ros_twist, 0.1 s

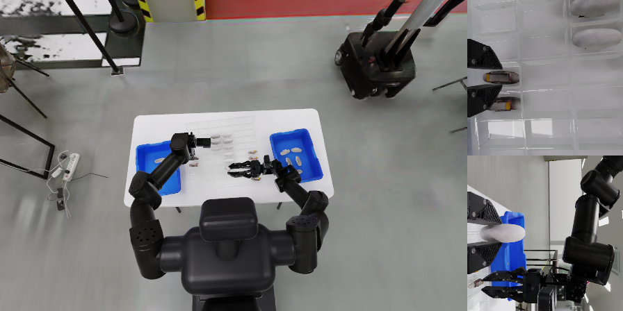R 383 -16 163, -2 100 0, 100 2 -1, 22. L 520 197 46, 0 -1 -100, -100 2 0, 20. Camera 6 -22 1328, 37 -2 -93, -5 -100 0

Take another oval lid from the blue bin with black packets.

right_twist: {linear: {x: 0.000, y: 0.000, z: 0.000}, angular: {x: 0.00, y: 0.00, z: 0.00}}
right_gripper: {position: 0.000}
left_twist: {linear: {x: 0.000, y: 0.001, z: -0.015}, angular: {x: 0.00, y: 0.00, z: 0.00}}
left_gripper: {position: 0.018}
